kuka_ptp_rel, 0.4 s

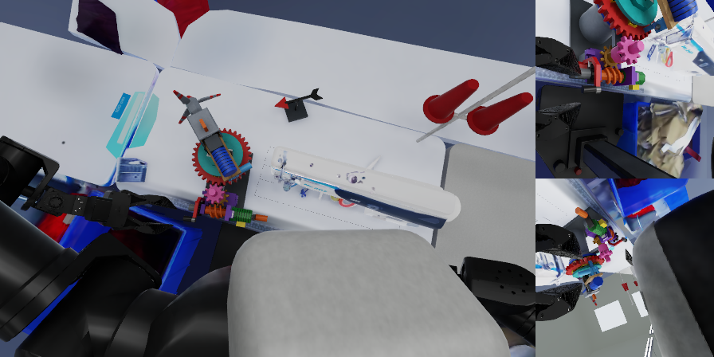R joints -47 -92 98 -133 37 -33 -24, 165 -70 268, 14 98 -11, 43 4 90, 36. L joints 42 129 -51 -110 19 -57 17, 126 320 158, 9 -72 -69, -100 -9 -4, 39. Camera 149 58 863, 20 5 -98, 24 -97 0

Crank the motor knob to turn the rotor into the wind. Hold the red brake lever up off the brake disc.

R: PTP_REL {A1 1.24, A2 6.72, A3 1.56, A4 5.67, A5 1.11, A6 2.56, A7 -1.52}
R: GRIP(35.9)
L: GRIP(40.5)
